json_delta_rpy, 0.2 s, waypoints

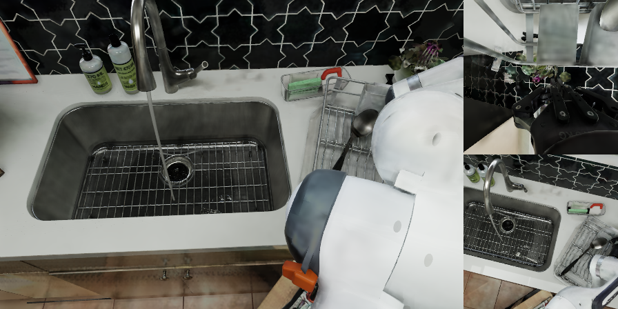R 782 172 419, 88 35 -32, -38 92 -3, 9. Camera 2 143 993, 40 36 -84, 67 -75 0

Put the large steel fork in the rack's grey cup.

{"arm": {"position": {"x": -0.5, "y": -0.8, "z": 0.0}, "rotation": {"roll": -0.2, "pitch": 0.7, "yaw": 0.0}, "grip": 0.47}}
